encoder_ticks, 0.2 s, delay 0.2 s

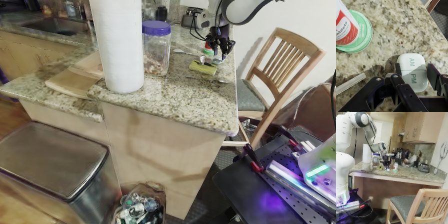R joints 15 9 -3 -122 -30 126 -73, 560 29 37, 8 -41 -91, -98 -21 1, 42. Camera 33 631 329, 63 -41 -66, -49 -87 8
2220,2145,2009,659,1706,3479,1218,42

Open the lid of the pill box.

2095,2136,1992,694,2132,3469,813,32
